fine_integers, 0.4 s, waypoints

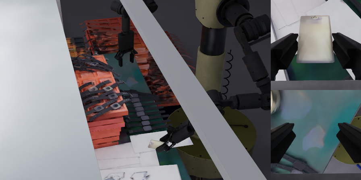R 524 -151 95, 0 -1 -100, -94 -35 0, 64. L 506 548 70, 57 -34 -74, -51 -86 1, 53. Base. Camera 924 1881 1364, -18 -80 -58, -98 22 0
52358,-15146,9469,25743,-17880,108,6449,50596,54831,6990,26687,-7258,10204,5289,0,0,0

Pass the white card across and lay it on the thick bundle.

52365,-15138,9465,25712,-17901,129,6700,50697,65287,7040,28750,-2842,10338,4959,0,0,1
